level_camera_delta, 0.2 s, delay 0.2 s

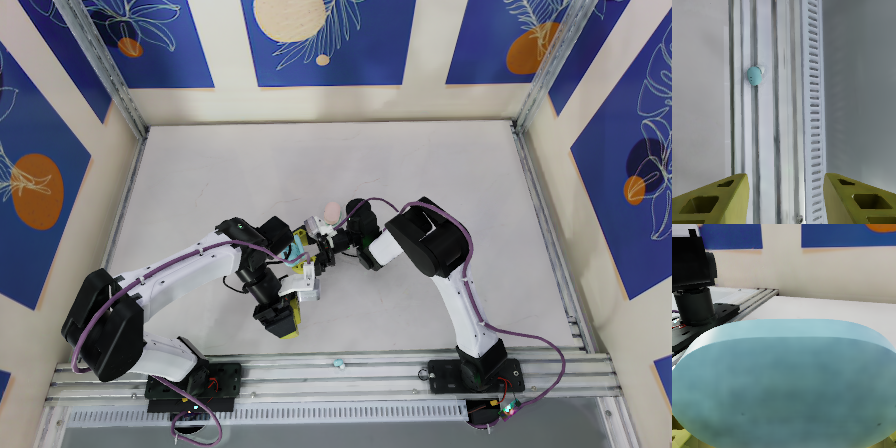R -112 876 438, -94 3 -35, -35 2 94, 58. L -93 828 255, 49 72 -50, 1 -57 -82, 35. Camera 961, -1 86 52, 100 1 0

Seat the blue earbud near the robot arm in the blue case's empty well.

R498499498500499500460 L519528492521539486501
